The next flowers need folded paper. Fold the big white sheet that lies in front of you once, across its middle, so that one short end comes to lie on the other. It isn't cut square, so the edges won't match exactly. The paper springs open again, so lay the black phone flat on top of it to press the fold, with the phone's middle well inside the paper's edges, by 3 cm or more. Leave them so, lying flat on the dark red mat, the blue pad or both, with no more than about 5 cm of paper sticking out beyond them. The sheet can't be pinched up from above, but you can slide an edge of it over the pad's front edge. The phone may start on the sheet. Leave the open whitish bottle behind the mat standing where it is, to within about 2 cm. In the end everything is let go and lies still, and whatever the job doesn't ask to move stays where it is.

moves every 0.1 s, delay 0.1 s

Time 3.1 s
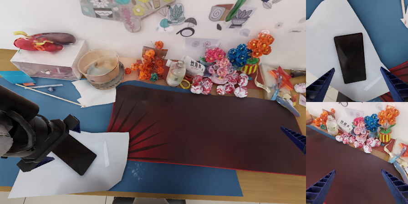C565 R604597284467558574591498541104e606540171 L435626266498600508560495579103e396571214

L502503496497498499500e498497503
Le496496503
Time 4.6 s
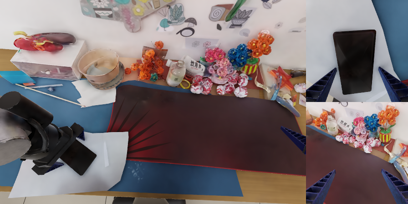C565 R604597284467558574591498541104e606540171 L436639263501600501554499584095e391566215

L499502499
L499502499
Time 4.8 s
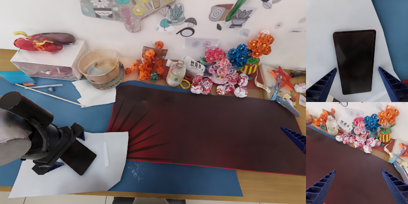C565 R604597284467558574591498541104e606540171 L436639263501600501554499584095e391565215

L499502499
L499502498
L499502498
L499502499
L499501499500499501485
L500500500500499501485
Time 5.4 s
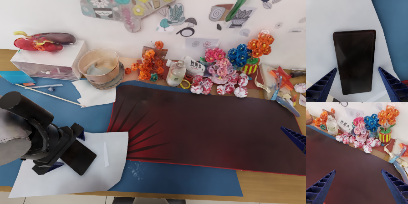C565 R604597284467558574591498541104e606540171 L436639263501600501553499584092e391565215

L499500498499500500460
L500501498499500500460e497495504
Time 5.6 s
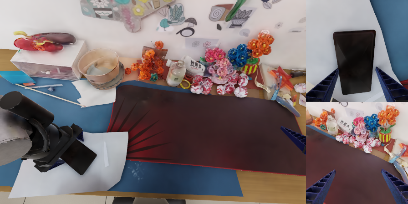C565 R604597284467558574591498541104e606540171 L436639263500600501553499585079e391565216

L499501498499500500460e497495504
L499501498499500500460
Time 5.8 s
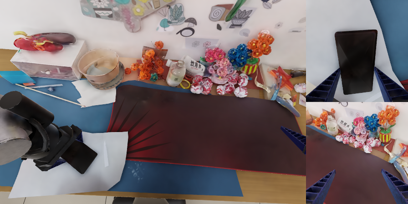C565 R604597284467558574591498541104e606540171 L436639263500600501553499585075e391565216

L499501498499500500460
L500495498
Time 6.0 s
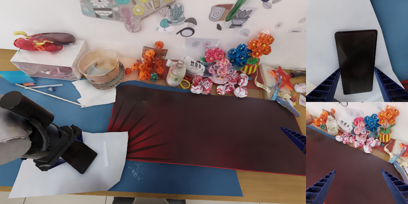C565 R604597284467558574591498541104e606540171 L436639263501600501553499585076e391564216

L501490499
L509482504501503500490
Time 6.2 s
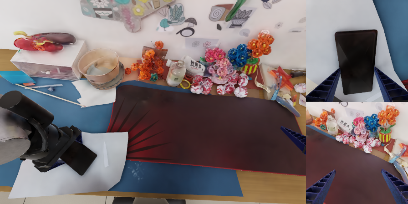C565 R604597284467558574591498541104e606540171 L436638262500600499553501585076e391564217

L516477506502505500490e497490524
L537485509501515500490e509499541
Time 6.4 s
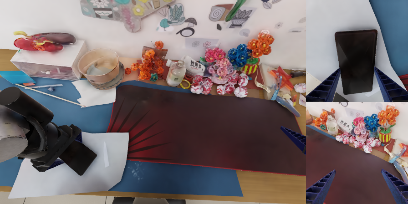C565 R604597284467558574591498541104e606540171 L438634263500600499555501584076e391564220

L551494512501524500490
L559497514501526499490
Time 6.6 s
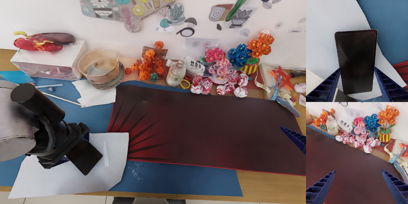C565 R604597284467558574591498541104e606540171 L447632264500600499565501576076e393564229

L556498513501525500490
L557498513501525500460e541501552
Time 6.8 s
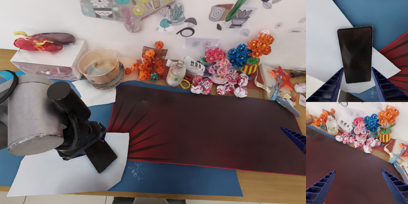C565 R604597284467558574591498541104e606540171 L459631267500600499578500562054e402568239

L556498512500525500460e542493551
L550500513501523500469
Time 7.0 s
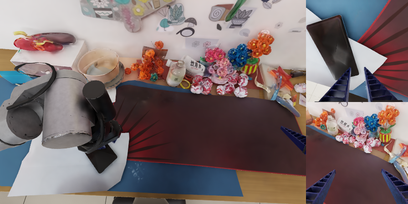C565 R604597284467558574591498541104e606540171 L471631269500600499588500547023e410569249

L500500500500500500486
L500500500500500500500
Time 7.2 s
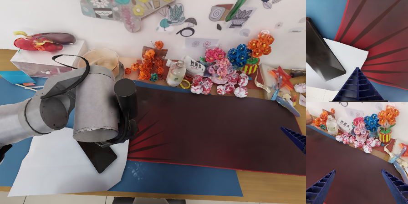C565 R604597284467558574591498541104e606540171 L478631271501600500593500537000e417569255

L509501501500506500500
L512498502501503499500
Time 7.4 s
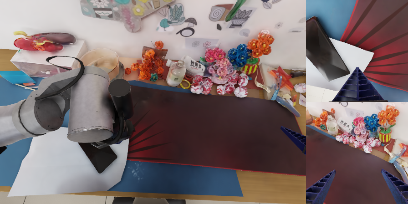C565 R604597284467558574591498541104e606540171 L478631271500600499593500536000e416568255

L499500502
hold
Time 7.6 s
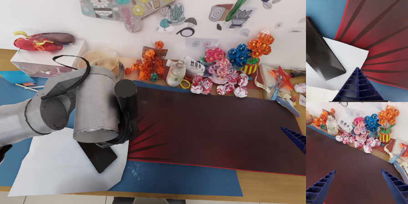C565 R604597284467558574591498541104e606540171 L479631271500600499594500535000e417569256

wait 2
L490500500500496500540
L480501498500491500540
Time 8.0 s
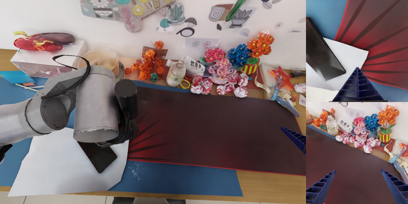C565 R604597284467558574591498541104e606540171 L479631271500600500594500535000e417569256

L467502495500484500540
L459502493500479500540e457479481
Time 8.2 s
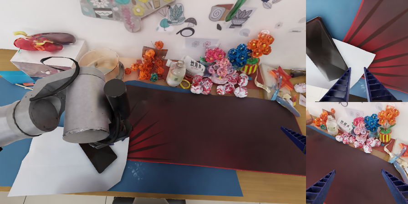C565 R604597284467558574591498541104e606540171 L473631270500600500590500544037e412567253

L454503493500478500540e454473478
L453503493501479501538
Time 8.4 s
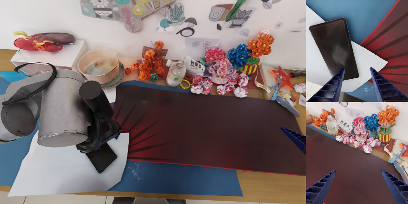C565 R604597284467558574591498541104e606540171 L464632269500600500581500558067e403563248

L474502494500488500522
L493500497500497500509
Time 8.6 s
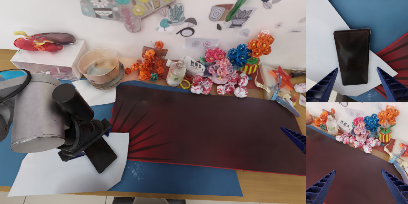C565 R604597284467558574591498541104e606540171 L456633268499600500573500569092e396559243

hold
hold
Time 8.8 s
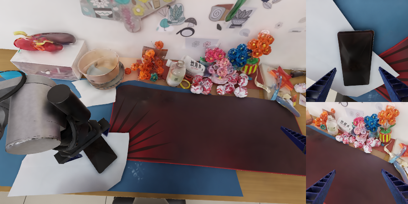C565 R604597284467558574591498541104e606540171 L455633268500600501572500569097e395559242

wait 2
L499506500501501498493
L498512500503502497493
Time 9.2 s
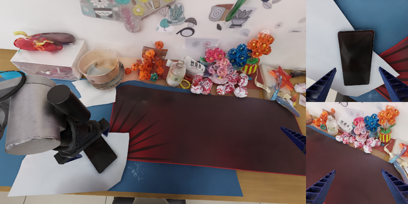C565 R604597284467558574591498541104e606540171 L455633268500600501572499569096e395559241

L498513499
L500510497
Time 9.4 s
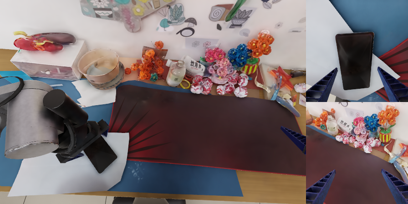C565 R604597284467558574591498541104e606540171 L455635268502600503573496568091e394559239

L500507499
L500506499
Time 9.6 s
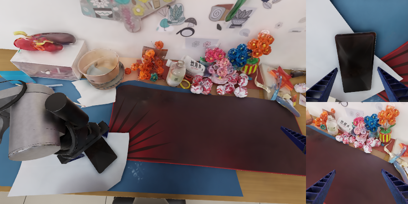C565 R604597284467558574591498541104e606540171 L455637268502600504573496568091e394560238

L501505499
L501504499
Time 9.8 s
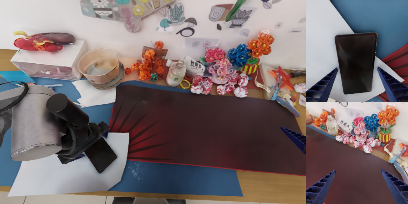C565 R604597284467558574591498541104e606540171 L454638268502600504573496568091e394560238

L501503499
L501503498
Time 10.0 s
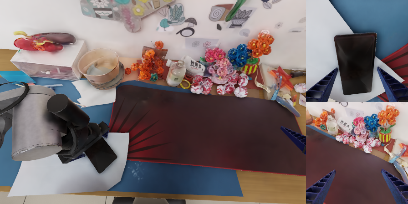C565 R604597284467558574591498541104e606540171 L454638268502600504573496568090e394560238

L500503498
L500502498
L501502498
L501502498
L500502498
L500502498
L502502499499500500492
L503502501499500500492
L504502501499500500460
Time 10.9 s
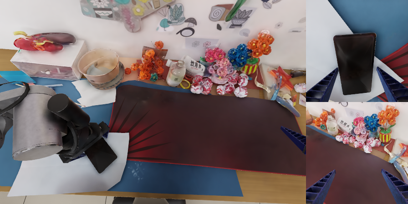C565 R604597284467558574591498541104e606540171 L455638268502600504573496568085e394560238

L503502501499500500460
L501502499499500500460
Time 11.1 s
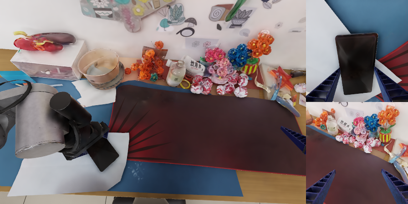C565 R604597284467558574591498541104e606540171 L456638269502600504573496568076e395561239

L501502499499500500460
L501502499499500500460
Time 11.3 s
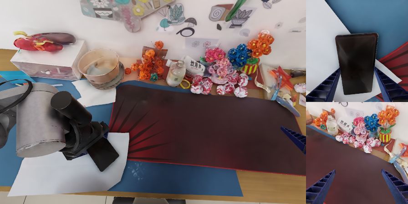C565 R604597284467558574591498541104e606540171 L456638269502600503573496568076e395561239

L501502499
L501502499
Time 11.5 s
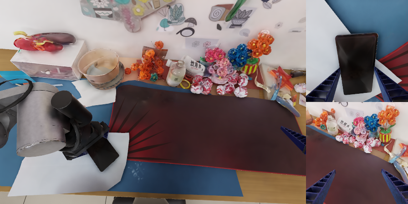C565 R604597284467558574591498541104e606540171 L456638269502600503573496568076e395561239

L501502499
L501502499
L501502499
L500496500
L499490502
L506491503500503500490
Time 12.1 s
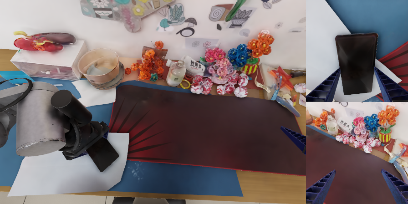C565 R604597284467558574591498541104e606540171 L456637269502600502573497568076e395561240

L515495505501506500490
L527498504500511500490
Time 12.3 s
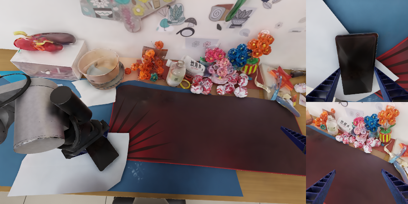C565 R604597284467558574591498541104e606540171 L457636269502600502575497566076e396561242

L533498506500515501490
L540498507500519501490
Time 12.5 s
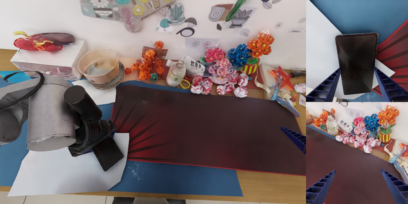C565 R604597284467558574591498541104e606540171 L461635270502600502579497562076e399562244

L542499508500521502490e538499537
L542500508499521502490e541495537
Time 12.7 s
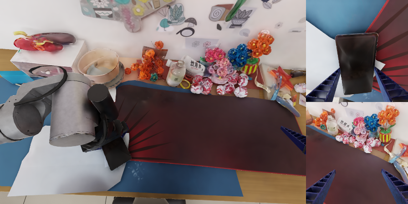C565 R604597284467558574591498541104e606540171 L472635272501600501588498547076e409564253

L541500509499521502490
L531502506500512501490
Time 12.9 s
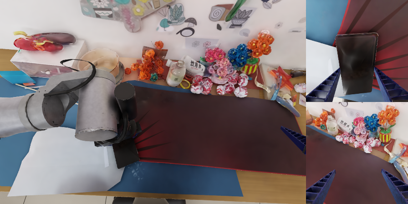C565 R604597284467558574591498541104e606540171 L481635273500600500595500532076e417564260

L522503504500503500490
L510505503e509492510
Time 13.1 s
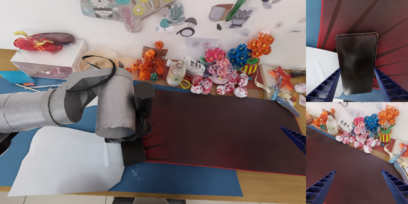C565 R604597284467558574591498541104e606540171 L486635274500600500597500526076e422564263

L504505502e502490509
L498503502
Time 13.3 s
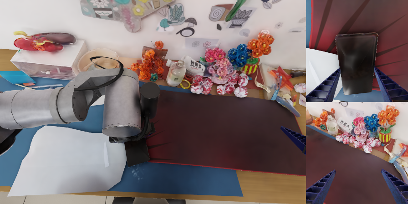C565 R604597284467558574591498541104e606540171 L489637275500600500597500526076e425563265

hold
hold
